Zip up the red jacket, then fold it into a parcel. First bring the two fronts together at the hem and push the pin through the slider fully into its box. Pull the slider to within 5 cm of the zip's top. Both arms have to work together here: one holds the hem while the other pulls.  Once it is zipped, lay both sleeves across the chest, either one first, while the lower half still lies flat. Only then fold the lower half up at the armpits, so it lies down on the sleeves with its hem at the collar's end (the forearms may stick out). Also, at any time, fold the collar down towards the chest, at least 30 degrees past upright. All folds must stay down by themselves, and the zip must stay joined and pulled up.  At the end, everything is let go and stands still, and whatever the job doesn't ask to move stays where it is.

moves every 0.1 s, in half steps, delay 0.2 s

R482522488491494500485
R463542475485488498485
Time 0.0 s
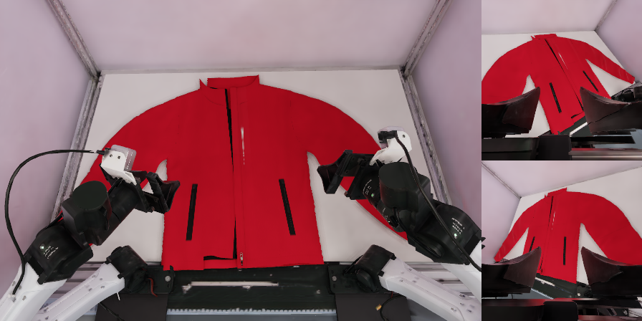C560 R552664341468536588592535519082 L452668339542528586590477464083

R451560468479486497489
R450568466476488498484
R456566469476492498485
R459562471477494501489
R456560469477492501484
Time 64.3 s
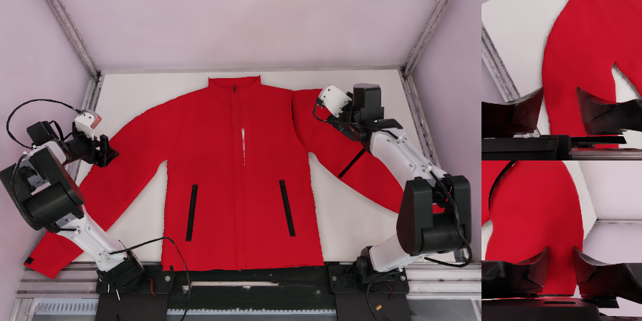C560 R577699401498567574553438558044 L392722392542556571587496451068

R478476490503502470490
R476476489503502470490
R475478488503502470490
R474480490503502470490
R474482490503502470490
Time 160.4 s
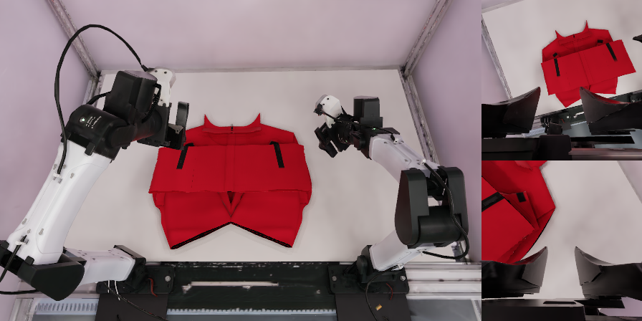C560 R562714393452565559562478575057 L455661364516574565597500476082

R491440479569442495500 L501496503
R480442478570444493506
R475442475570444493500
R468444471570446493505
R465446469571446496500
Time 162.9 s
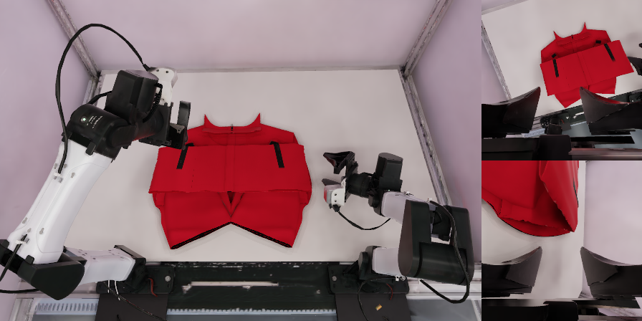C560 R556716369417534545493414551079 L455660364517574566597499475082

R494484499504496505500
R497492501
hold
hold
R503502504
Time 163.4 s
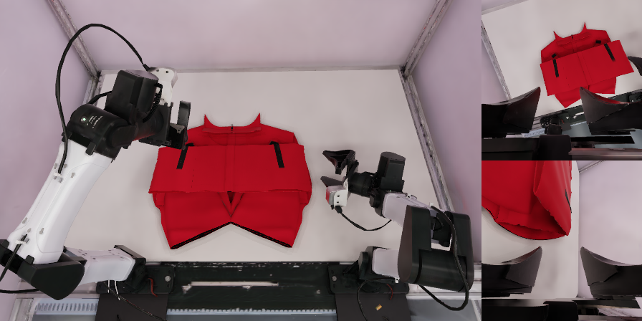C560 R554713369415529543494412547079 L455660364517574566597499475082

R503502504
R503502504
R502502501
R502502501
hold
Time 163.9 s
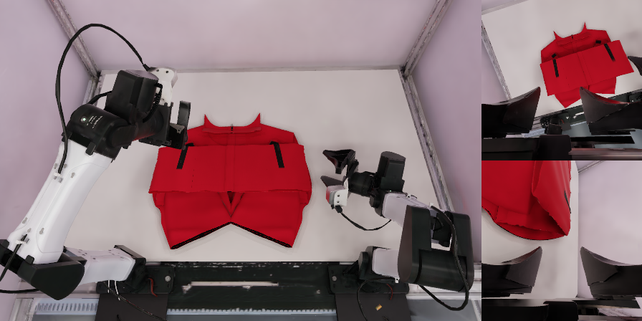C560 R554713369415529543494412547079 L455660364517574566597499475082

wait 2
R482498495
R464494487500504500500
R448492483
R437494477
R441494488501504498500
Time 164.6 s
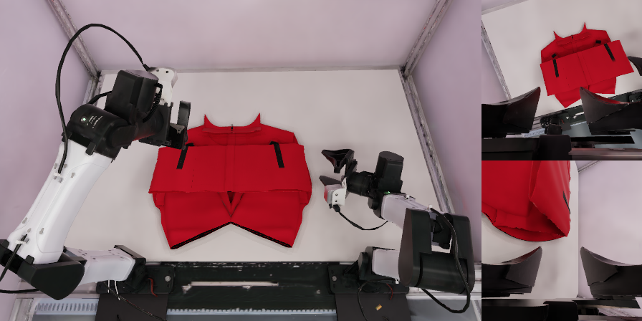C560 R550712367414529543494412548079 L455660364517574566597499475082

R443496491
R445498492501506498500
R446498491501506498500
R462474502491514509500
R477450513480522519500
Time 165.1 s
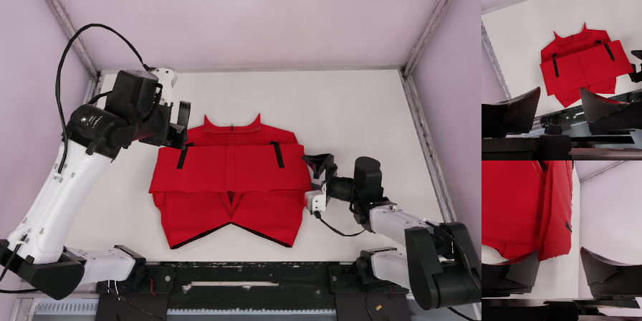C560 R537712364413530539492413549079 L455660364517574566597499475082

R490426526471526527500
R489410537466524534500
R490410547460514535500
R492416548455506537500
R494428549451500535500
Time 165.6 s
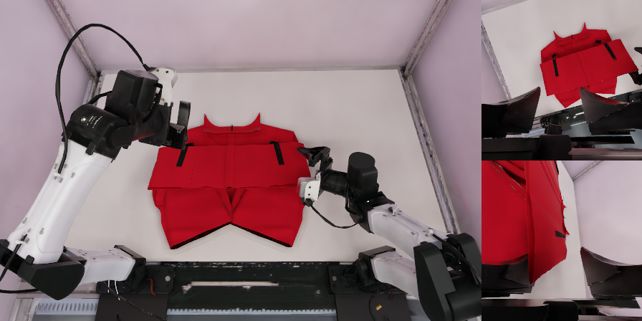C560 R533700367414523545510421560079 L455660364517574566597499475082

R494440552447496535500
R490454547446496532500
R489462544446498532500
R488470543445498529500
R490472547445500529500
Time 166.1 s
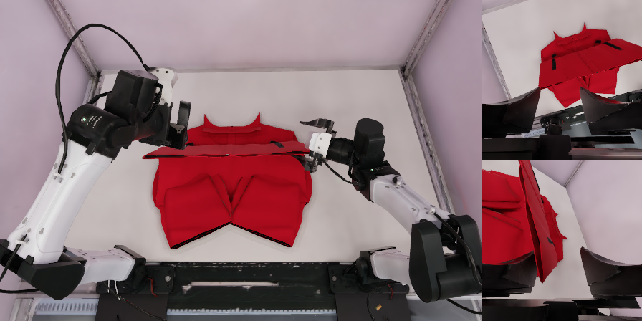C560 R533688379410517541525445579079 L455660364517574566597499475082

R492476552446502527500
R492480552446502527500
R493484551446502527500
R493488551447502526500
R495492550447504526500
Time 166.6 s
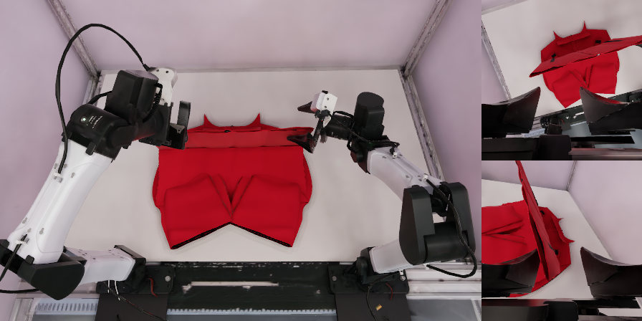C560 R532685390408514537533478592079 L455660364517574566597499475082

R495494550448504524500
R496498548446506523500
R497500551448506524500
R498504549446506523500
R498508549446506523500
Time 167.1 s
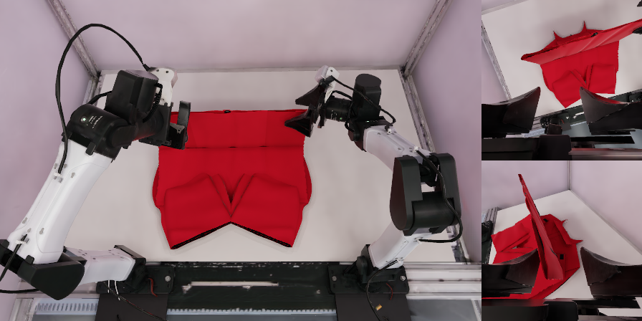C560 R532686400408513536537513592079 L455660364517574566597499475082

R496510548449504522500
R497510546449504522500
R497514546449504522500
R497516546449506522500
R497520546450506520500
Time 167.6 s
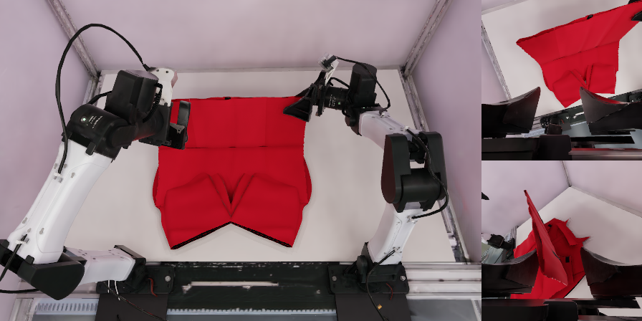C560 R532690409407512535536548580079 L455660364517574566597499475082

R497522546450506520500
R500526550451506519500
R499530552451506519500
R500538550449506518500
R500546546447506517500
